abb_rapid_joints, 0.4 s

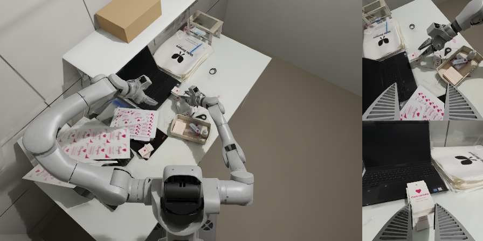R joints -19 -12 -22 -78 3 -45 31, 732 0 100, 61 53 -59, 66 -75 0, 47. L joints -109 60 148 -120 -91 48 -18, 529 177 381, 43 -33 -84, -81 -55 -20, 97. Camera -138 2 1374, 46 1 -89, 2 -100 0
T_ROB_R: MoveAbsJ [-19.1,-11.6,-22.3,-77.9,3.2,-45.4,31.2], vmax, fine, tool0;
T_ROB_R: g_MoveTo 46.8;
T_ROB_L: MoveAbsJ [-109.2,59.9,147.7,-120.0,-91.4,47.8,-18.4], vmax, fine, tool0;
T_ROB_L: g_MoveTo 96.7;

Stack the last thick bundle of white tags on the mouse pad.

T_ROB_R: MoveAbsJ [-23.8,-16.5,-24.3,-90.3,4.1,-48.8,37.2], vmax, fine, tool0;
T_ROB_R: g_MoveTo 24.4;
T_ROB_L: g_MoveTo 98.1;
